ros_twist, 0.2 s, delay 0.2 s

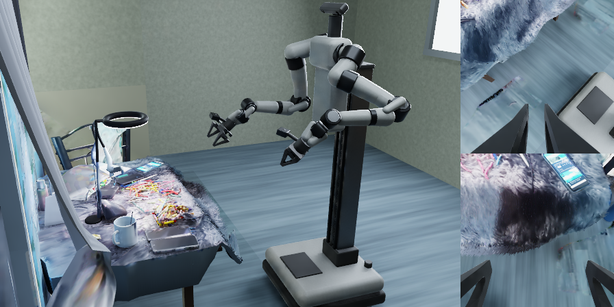R 526 -237 150, 73 -11 -67, 3 -98 20, 89. L 378 277 199, 46 -46 -76, -71 -71 0, 15. Base. Camera 1088 1765 835, -29 -89 -34, -95 31 0

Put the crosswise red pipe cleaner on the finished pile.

right_twist: {linear: {x: 0.000, y: 0.000, z: 0.000}, angular: {x: 0.00, y: 0.00, z: 0.00}}
right_gripper: {position: 0.089}
left_twist: {linear: {x: 0.000, y: 0.000, z: 0.000}, angular: {x: 0.00, y: 0.00, z: 0.00}}
left_gripper: {position: 0.015}
cmd_vel: {linear: {x: 0.045, y: -0.020}, angular: {z: 0.00}}
